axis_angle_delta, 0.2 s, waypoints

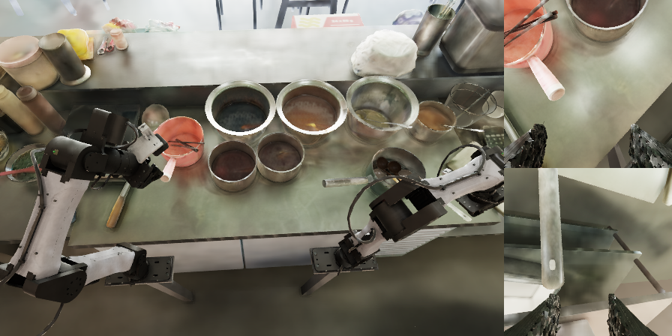R 71 -670 206, -17 -44 -88, 33 -87 37, 34. L 200 222 305, 37 -32 -87, -75 -65 -8, 56. Camera -193 -22 959, 50 -3 -87, -6 -100 0

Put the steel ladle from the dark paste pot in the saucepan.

right position: 0.2 1.8 4.0; rotation: 0.90 0.44 -0.01 2.3; gripper: 3.5
left position: 0.0 0.0 0.0; rotation: 0.38 -0.54 -0.75 0.1; gripper: 5.6
